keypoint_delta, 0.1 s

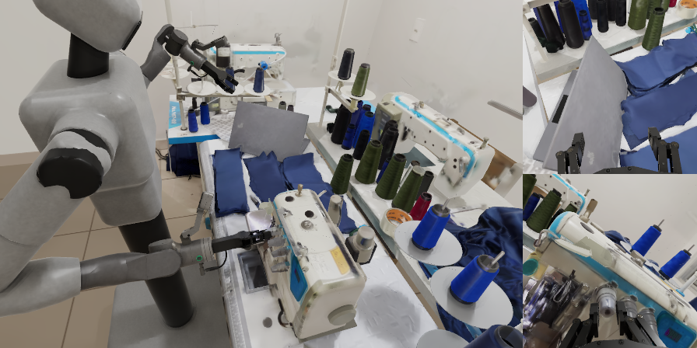R 12 595 466, 97 -4 25, 16 -66 -73, 19. L -109 476 1088, 80 59 -14, -14 -4 -99, 72. Camera 786, 0 65 76, 100 0 0

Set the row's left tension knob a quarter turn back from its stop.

R500499501499483502501516498
